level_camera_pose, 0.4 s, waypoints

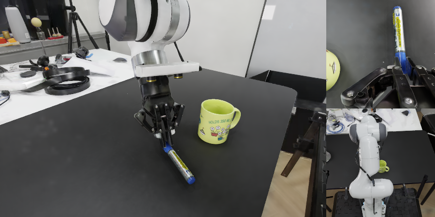R 14 291 337, 23 82 -52, -91 -1 -42, 16. Camera 323, 1 50 86, 100 -2 0
R504573334523582448409499458016

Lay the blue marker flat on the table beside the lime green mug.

R503575334523582448409500459000
